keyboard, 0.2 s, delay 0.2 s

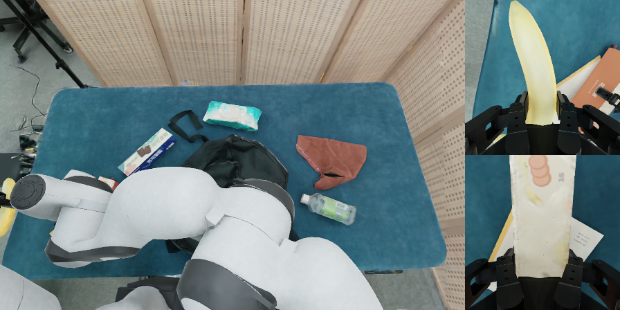R -446 793 127, -15 99 3, 95 15 -29, 49. L -672 735 136, 43 90 -5, 86 -39 31, 34. Camera 856, -1 93 38, 100 1 0

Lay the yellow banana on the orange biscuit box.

R> x1 L> x1
